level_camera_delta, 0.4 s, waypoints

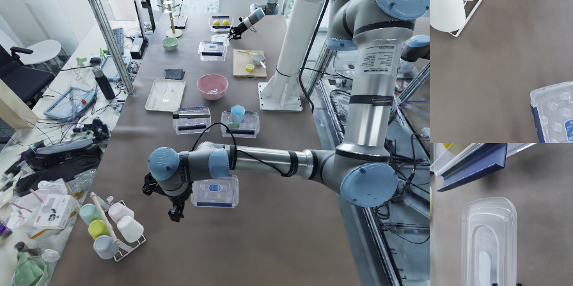R 114 985 1804, -77 64 -1, 64 77 1, 20. L -106 764 284, 6 100 3, 28 -5 96, 88. Camera 1015, 0 81 59, 100 0 0

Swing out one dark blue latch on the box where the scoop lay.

R517490501500500500512
